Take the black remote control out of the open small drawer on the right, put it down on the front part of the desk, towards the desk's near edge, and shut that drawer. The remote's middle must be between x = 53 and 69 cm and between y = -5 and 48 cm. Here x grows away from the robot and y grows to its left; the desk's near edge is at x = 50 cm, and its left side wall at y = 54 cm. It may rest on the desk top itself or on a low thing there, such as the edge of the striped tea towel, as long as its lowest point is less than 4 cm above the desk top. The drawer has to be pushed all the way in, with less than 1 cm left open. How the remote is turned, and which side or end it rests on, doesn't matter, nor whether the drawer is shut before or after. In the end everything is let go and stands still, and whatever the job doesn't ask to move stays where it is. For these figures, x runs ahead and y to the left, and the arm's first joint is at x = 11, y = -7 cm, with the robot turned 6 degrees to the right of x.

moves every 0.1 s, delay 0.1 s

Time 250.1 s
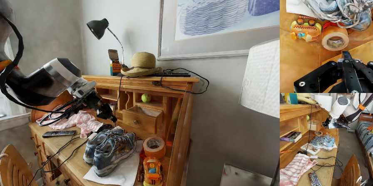C511 R473559361567574506491500600000e363441305

R554517530500498496500
R546515531500498496500
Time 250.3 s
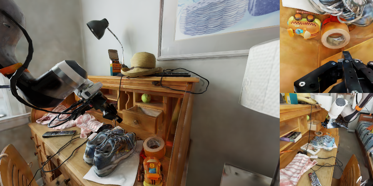C511 R478559362567574507491500600000e366443307

R543513539500497496500
R541511545501497496500
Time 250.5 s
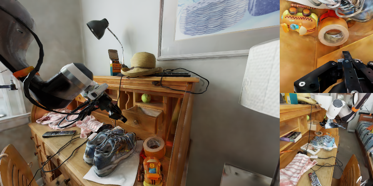C511 R483561365569572507489501599000e369446311

R536508543501497496500
R535508545501497496500
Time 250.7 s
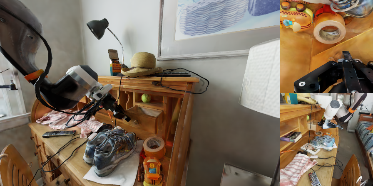C511 R488561370570571508488501599000e372450315

R534508545501496496500
R533507543501496496500
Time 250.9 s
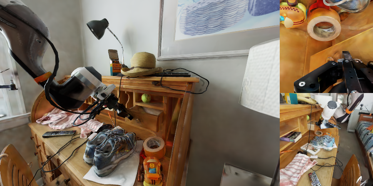C511 R491562374571570509488500599000e373452317

R528507534501497497500
R525507531501498497500
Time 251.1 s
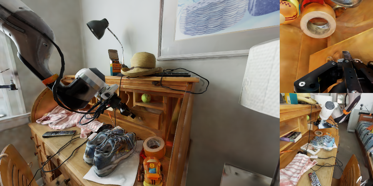C511 R494562379572568510486500599000e375454320

R523507528500498497500
R522507527500498497500
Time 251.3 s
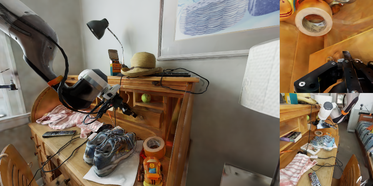C511 R496562382573567511485500599000e376457322

R521507525500498498500
R519507523
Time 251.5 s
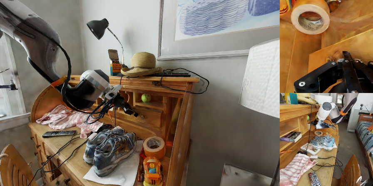C511 R498562385574566512484500599000e377458323

R518507521500499498500
R516507519
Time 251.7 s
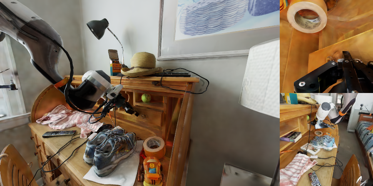C511 R499562386574566512484500599000e378459323

R516507519
R515506519500499498500
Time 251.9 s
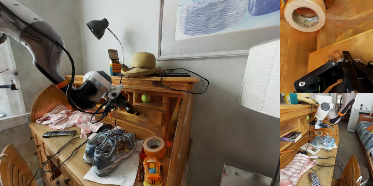C511 R500562388574566513483500599000e379461324

R514506516
R512506514
